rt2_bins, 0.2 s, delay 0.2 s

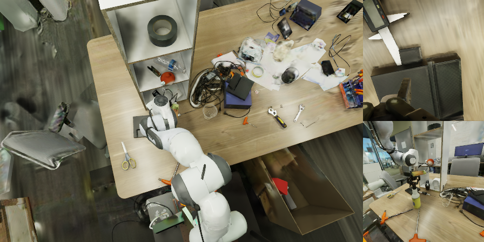R 601 148 133, -5 12 -99, -95 31 9, 80. Camera 239 118 1427, 26 -8 -96, -25 -97 2

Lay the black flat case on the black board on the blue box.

0 132 131 121 129 125 133 0
